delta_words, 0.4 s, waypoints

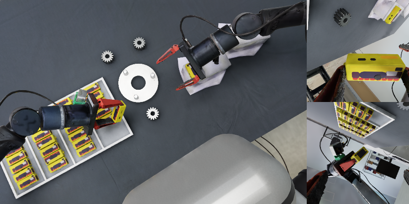R 47 720 205, -80 42 -44, 59 39 -71, 85. L -102 745 100, 84 53 15, 30 -67 68, 60. Camera 919, 0 98 18, 100 0 0

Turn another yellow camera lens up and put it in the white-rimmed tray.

R right 46 down 42 away 24 tipaway 1 cw 10 tipright 22 open 1 L left 19 down 60 near 15 tipnear 4 cw 11 tipleft 26 close 13
